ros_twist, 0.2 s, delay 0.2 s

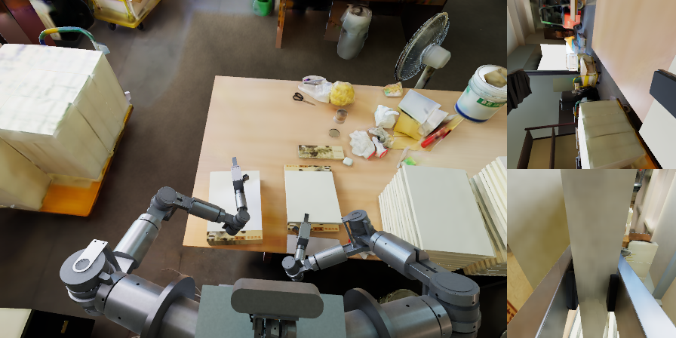R 464 -187 93, 96 -19 -19, 20 1 98, 14. L 648 175 222, 95 22 -23, -22 -10 -97, 95. Camera -85 42 1425, 52 3 -85, 7 -100 1

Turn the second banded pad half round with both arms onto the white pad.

right_twist: {linear: {x: -0.001, y: 0.003, z: 0.001}, angular: {x: 0.00, y: 0.00, z: 0.00}}
right_gripper: {position: 0.000}
left_twist: {linear: {x: -0.132, y: 0.099, z: -0.039}, angular: {x: -0.03, y: 0.86, z: 0.33}}
left_gripper: {position: 0.096}
